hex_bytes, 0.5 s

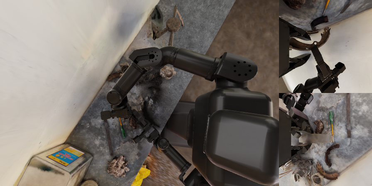R -81 913 26, 11 99 7, -19 -4 98, 39. L -55 929 21, -62 -18 76, 29 -96 1, 56. Camera 1087, 0 99 16, 100 0 0

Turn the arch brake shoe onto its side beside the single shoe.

800800800800800800FFF80580788380280C7FCD36
